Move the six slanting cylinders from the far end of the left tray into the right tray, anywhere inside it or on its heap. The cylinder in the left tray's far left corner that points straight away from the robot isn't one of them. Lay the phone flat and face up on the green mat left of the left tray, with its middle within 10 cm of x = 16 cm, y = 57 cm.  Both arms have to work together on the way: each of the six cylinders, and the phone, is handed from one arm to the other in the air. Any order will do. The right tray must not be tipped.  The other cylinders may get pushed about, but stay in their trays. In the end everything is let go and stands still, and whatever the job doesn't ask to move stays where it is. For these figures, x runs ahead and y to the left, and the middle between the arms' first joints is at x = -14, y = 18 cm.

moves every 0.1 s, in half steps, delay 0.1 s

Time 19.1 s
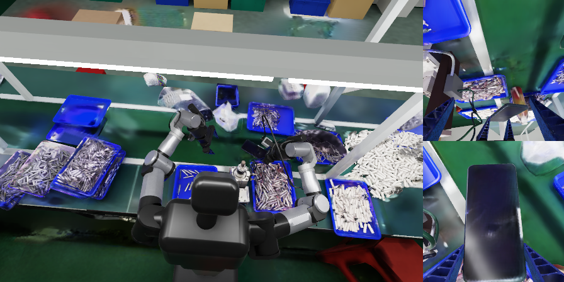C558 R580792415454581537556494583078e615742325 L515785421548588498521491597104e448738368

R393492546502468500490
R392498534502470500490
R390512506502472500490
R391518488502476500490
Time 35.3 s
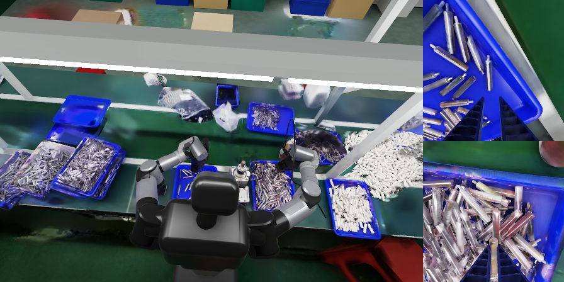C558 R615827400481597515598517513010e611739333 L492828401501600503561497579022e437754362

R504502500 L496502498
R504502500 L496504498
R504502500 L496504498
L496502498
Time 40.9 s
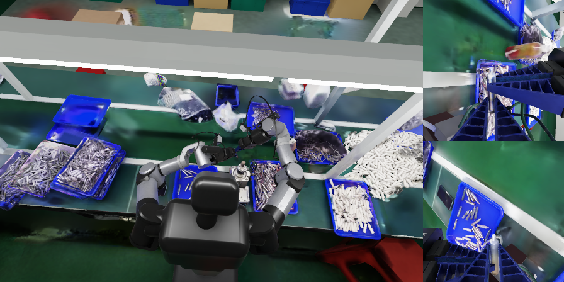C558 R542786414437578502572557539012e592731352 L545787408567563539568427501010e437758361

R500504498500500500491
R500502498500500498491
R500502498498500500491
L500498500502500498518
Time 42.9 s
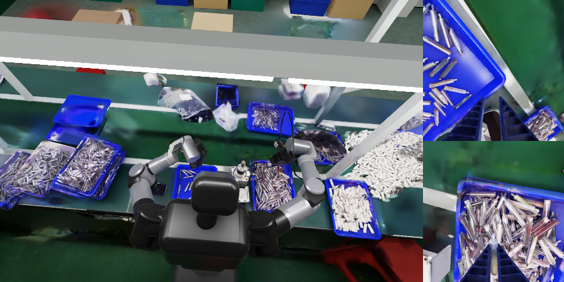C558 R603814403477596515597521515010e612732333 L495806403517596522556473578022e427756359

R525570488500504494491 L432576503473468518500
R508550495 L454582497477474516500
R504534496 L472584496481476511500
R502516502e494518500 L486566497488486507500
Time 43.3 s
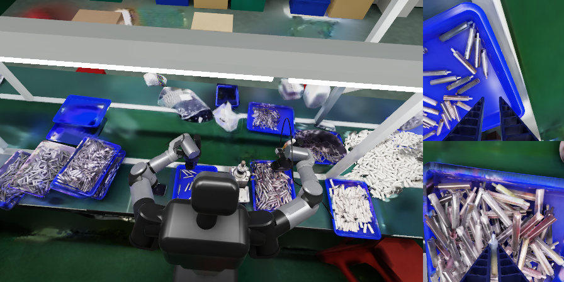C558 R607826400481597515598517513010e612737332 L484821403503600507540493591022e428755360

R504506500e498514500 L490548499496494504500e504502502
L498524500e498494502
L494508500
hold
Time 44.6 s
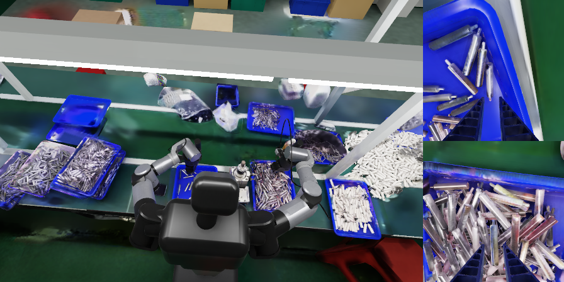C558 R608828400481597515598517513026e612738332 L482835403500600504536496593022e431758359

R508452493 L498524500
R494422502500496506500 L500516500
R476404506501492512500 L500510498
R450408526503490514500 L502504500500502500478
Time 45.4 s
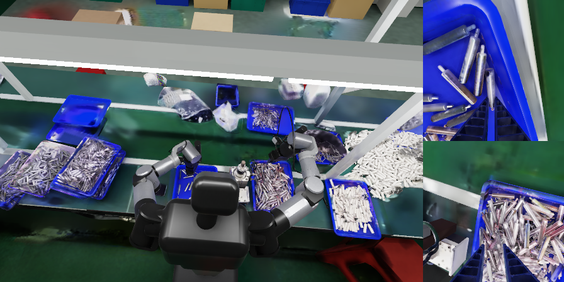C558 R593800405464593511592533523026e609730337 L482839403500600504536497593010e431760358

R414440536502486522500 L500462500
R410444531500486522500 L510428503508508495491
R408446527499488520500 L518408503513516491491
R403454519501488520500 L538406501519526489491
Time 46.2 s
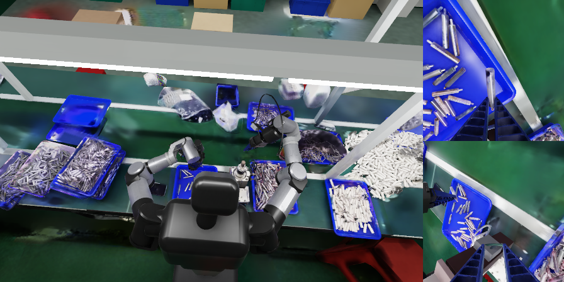C558 R555782413439579502574556538026e593728351 L494813403515596522556474579010e425753359

R458488503 L566450501525532484491
R480494501 L566452501527532484491
R492496501 L564452499527530484491
L562454498525530486491
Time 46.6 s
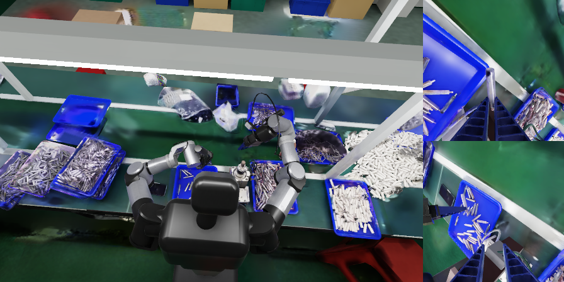C558 R548780413438578502573557539026e592728352 L508803404533588534568453557010e424753359

L564452499525532486491
L568450499525532484491
L570448497525530484491
L578448498525530484491e526514502
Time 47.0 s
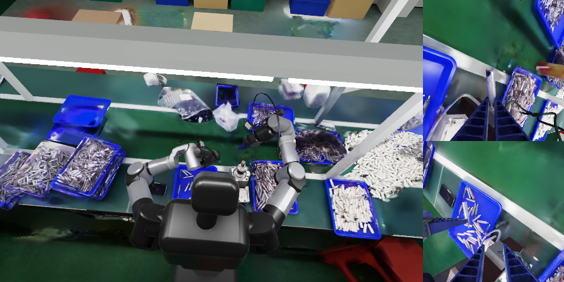C558 R548780413438578502573557539026e592728352 L522793404550577539572438531010e425754360

L588448502525530484491e536516503
L583470512519524487491
Re502488500 L576490519517518491491
Re502486500 L549510518510510495491
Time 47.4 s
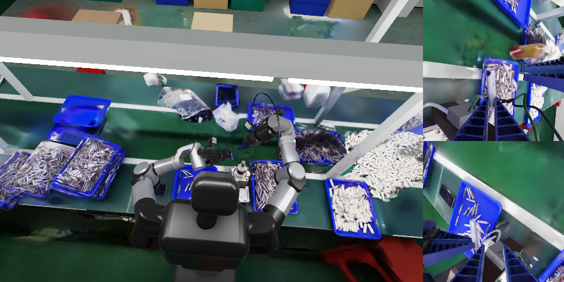C558 R547779413437578502572557539026e592728352 L540785405566564540568427505010e432756360

R504504500 L531520514
L513514509
L504502502
hold
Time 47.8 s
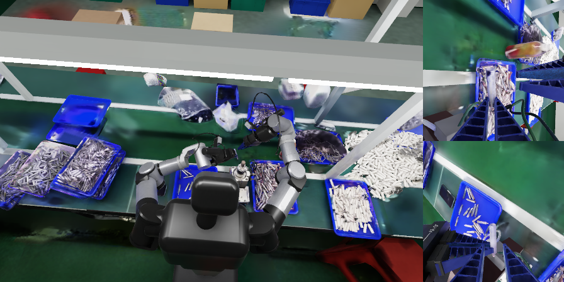C558 R547780414438578502573557539026e592727352 L545788407568562539567426501010e436757361

hold
hold
hold
hold
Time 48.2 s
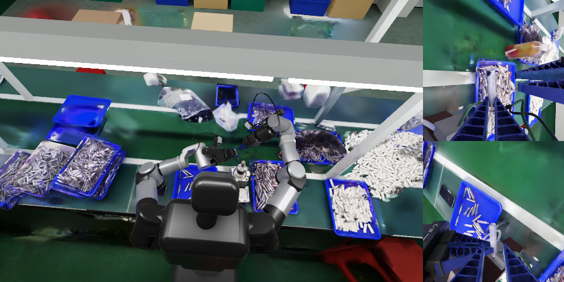C558 R547780413438578502573557539026e592727352 L546788407568562539567426501010e436757361

R490514501
R478526500
R475532494
R478530496
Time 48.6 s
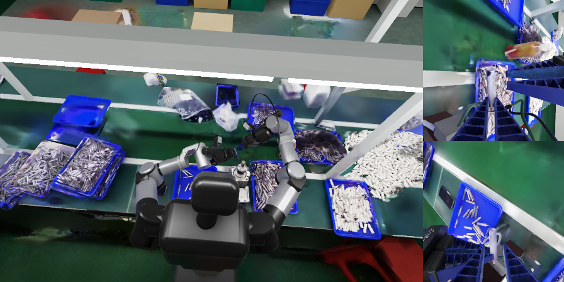C558 R545782414438578503573557539026e592728352 L546788407568562539567426501010e436757361

R484524497
R488518497
R494510496500500500474
R496506496500500500474
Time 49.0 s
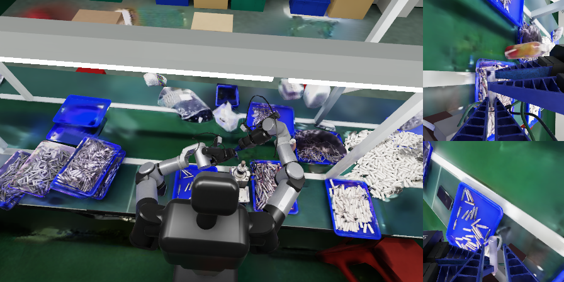C558 R542786414438578502573557539020e592730352 L546787407568562539567426501010e436757361

R500504498498500500488
R500504498498500500491
R500502498500500500491
R500502498500500500491
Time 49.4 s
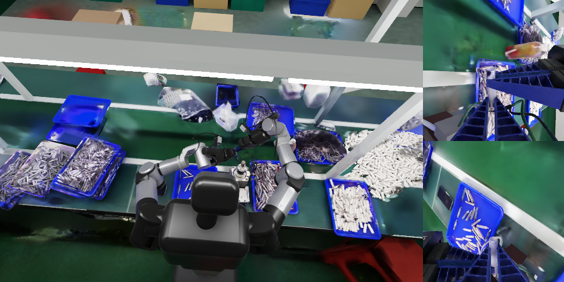C558 R541787414437578502572557539010e592730352 L545788407568562539568426501010e436757361

L500498500500500500518
L500498500500500500518
R526508498500500498492 L481486489498498500513
R552510500500502496491 L462474479496498502500
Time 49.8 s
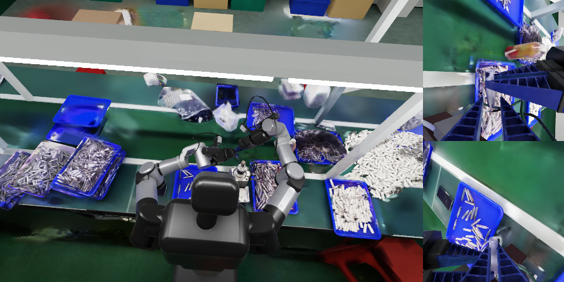C558 R542787413438578502572557539010e593730351 L545787407567562539568426501026e435756361

R588518502499508490491 L430484477491490509500
R606522500501512484491 L404502477483480513500
R614532494500516478491 L401526485477476516500
R610536490500516476491 L407540493475476518500
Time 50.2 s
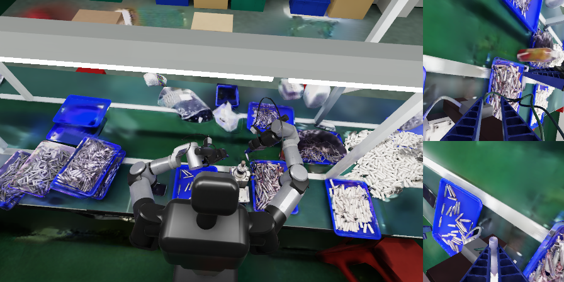C558 R561791413445584506580550534010e597729348 L528786403558571540572432516026e427754360

R603546481500516476491 L414546496475474520489e483506491
R598552475500518476492 L417542496475474520489e491510493
R592560463498516476491 L423540495475474518494
R583564460500514476491 L422540500475472518500
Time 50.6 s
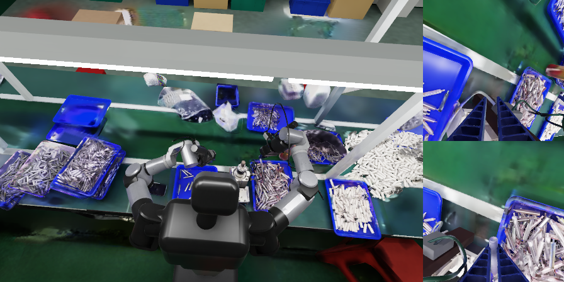C558 R583801409463592512591534523010e606729340 L510795402540585535575448541016e422754359

R573576459500512478491 L422542500473472520500
R565584459499512480491 L420542500473472520500
R542582473499508488491e510536477 L418544498475472520500
R521576484500504494491e501542490 L416550498475472520500
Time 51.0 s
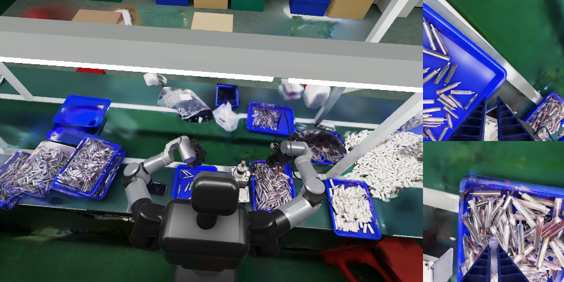C558 R599817401479597515597519514010e613731332 L493803402521595524570469564016e421752359

R504554496 L422566498475474518500
R502534500 L423580495473474518500e498498500
R500514504 L447586494477478516500e510502503
R500506502 L470580500487482513500
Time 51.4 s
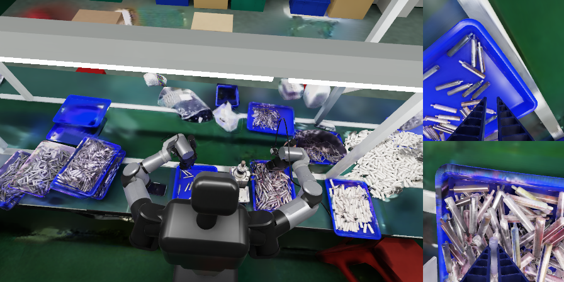C558 R600827400481597515598518513010e612737332 L478817401505600508559490580016e421753358

L490560497492492507500
L496544496496498502500
L500522500
L500510496
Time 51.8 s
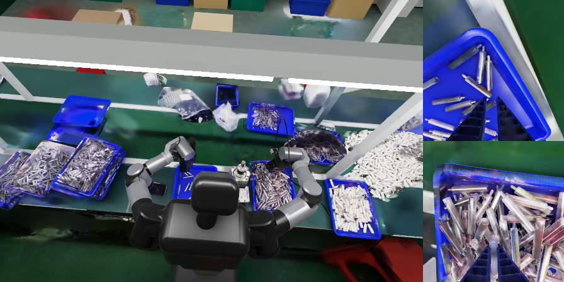C558 R600827400481597515598518512010e612737332 L475828401501600504555496584016e423755358

L500502500
hold
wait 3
R500498500500500500518 L502518500
R500496500500500500518 L500534500
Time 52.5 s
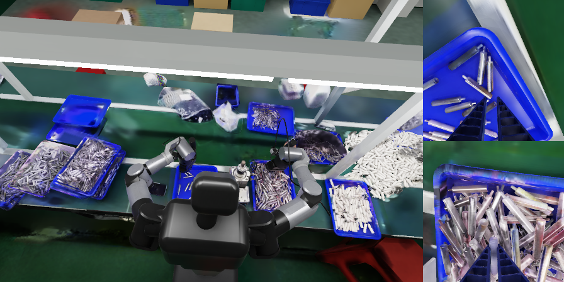C558 R600827400481597515598518513012e612738332 L475829401501600504555496584016e424756358

R500496498500500500513 L498540496
L498536498
R506472496 L500528498
R511448491 L498522498
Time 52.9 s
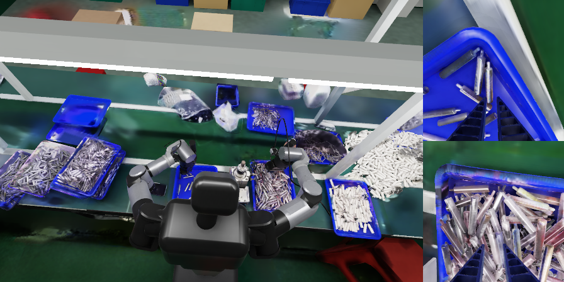C558 R600826400481597515598518513026e612737332 L475836401501600504555496584016e425758357

R496414502500496506500 L500514498
R477394510501492512500 L500510498
R452398530501488518500 L500506500498500500484
R435412539502486522500 L498504500498500500484
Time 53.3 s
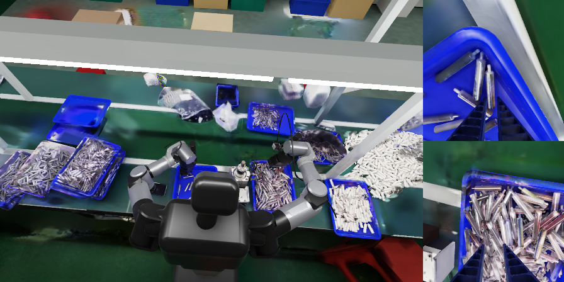C558 R597810401474596514596524517026e613730332 L475839401501600504555497584013e425759357

R421420546502486524500 L500502500500498500491
R423422546500484524500 L500502498500498500491
R413428538500484526500 L500480498500500500491
R408432535500486526500 L500460498
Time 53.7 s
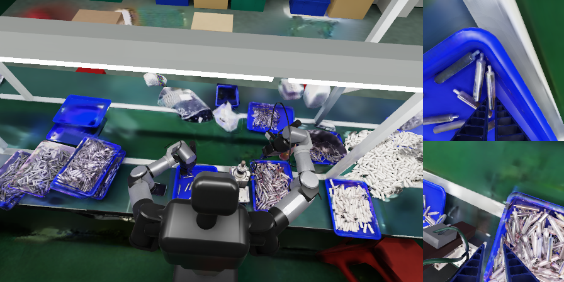C558 R580794409456589509587540528026e604729342 L475839401500600503554497584010e425759357

R403442523500486524500 L510426503508506495491
R397448515502488522500 L520404503513514491491
R408464507501490516500 L548400505519522485491
R416472500499492512500 L573406505525526482491
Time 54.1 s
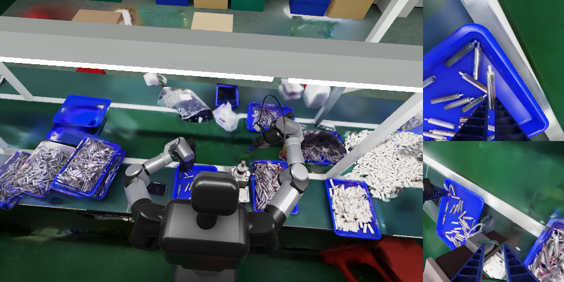C558 R559783413441581504576553536026e595727350 L478824401505599509559489580010e421755358

R440480500500494506500 L588420502527530480491
R460484501 L590434503528530478491
R482490499 L586442504528530478491
R494494498 L586444500526530478491
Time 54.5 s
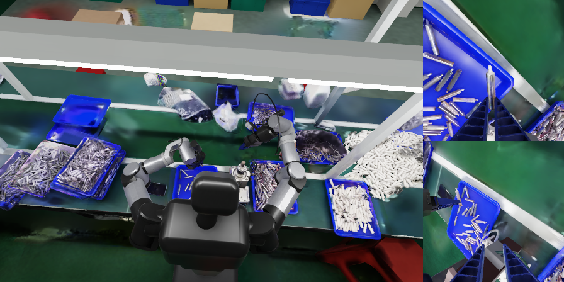C558 R548780414438579502573556539026e592728352 L496808403523594526571465561010e420752358

L584446500527530480491
L584446500527530480491
L588444500526530478491
L590442502526530478491e524522498
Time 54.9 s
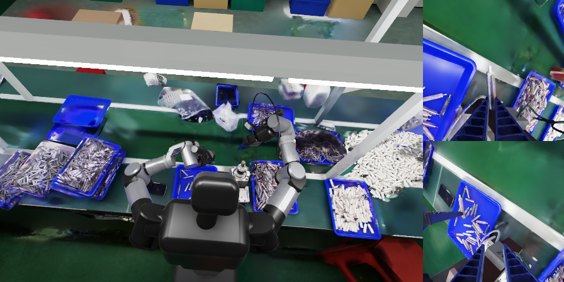C558 R548780414438579502573556539026e592727352 L514797403544582536575444536010e422753359

L596442503527528480491e536522503
L603442505525526480491
L593466513521522484491
L582492520515516489491
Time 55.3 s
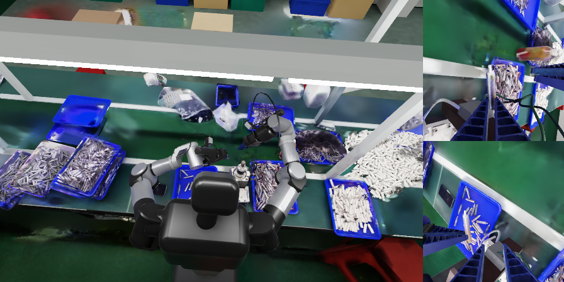C558 R548780414438579502573556539026e593727352 L535785404563567539570429508010e429756360

L553514518506506494491
L531520516502502498491
Re500490500 L513514509
Re500490500 L504504504e508508497
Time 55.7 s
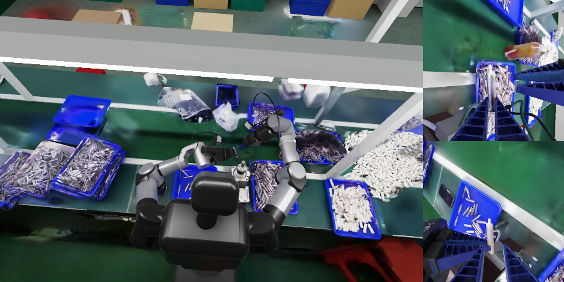C558 R547780413438578502573557539026e593727352 L545787408568562539568426500010e436758360

R504504502 Le504508496
R500502502
hold
hold
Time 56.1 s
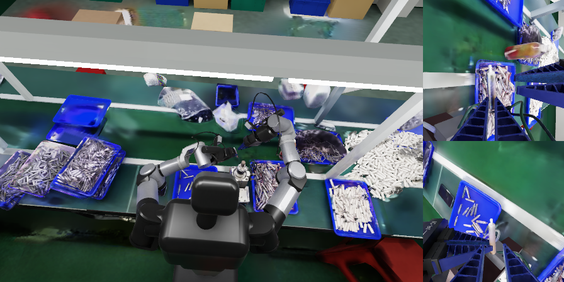C558 R548780413438579502573556539026e593726352 L545787408568562539567426500010e437759360

hold
hold
hold
R488510501
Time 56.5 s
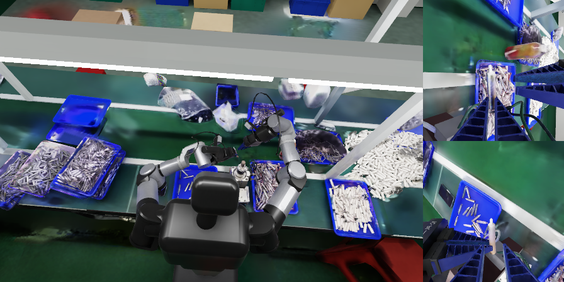C558 R548780413438579502573556539026e593727352 L545787408568562539568426500010e437759360

R478522502
R476530498
R480528497
R484522497
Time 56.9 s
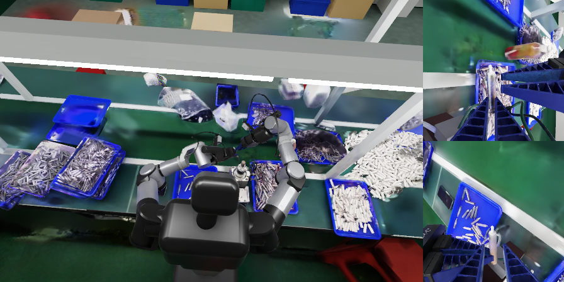C558 R544783414438578503573556539026e592728352 L545787408568562539568426500010e437759360

R488518497
R492512497498500500474
R496506496498500500474
R498504498498500500488
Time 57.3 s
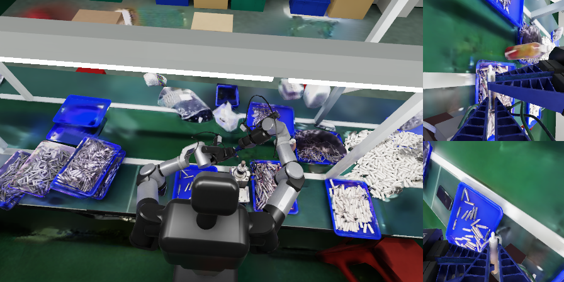C558 R542786414438578502573556539011e592730352 L545787408568562539568426500010e437759360

R500504498500500500491
R500502498500500500491
R500502498498500500491
L500498498500500500518
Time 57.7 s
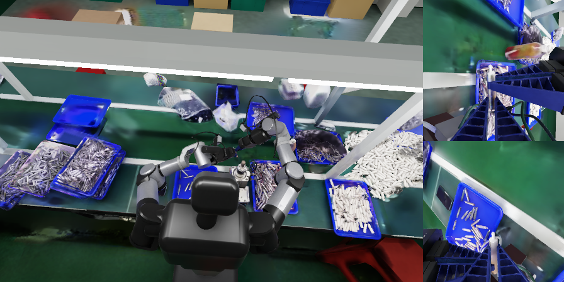C558 R542786414438578502573557539010e592730352 L545787408568562539568426500010e437759360

L498496498500500500518
R524506498 L479484489498496500513
R548510499500502498491 L461472481496492500500
R582518500497508490491 L436482475488482503500
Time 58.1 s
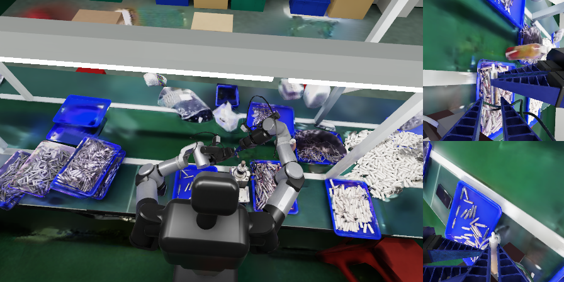C558 R545787414438579502573556539010e592730352 L542785407567563540568426503027e435759360

R600520499497508486491 L418498474480470503500
R606524490497512482491 L420516482478466506500
R603528483497514480491 L433528487478466506500
R594538465494512478491 L439532490478466506495e493522484
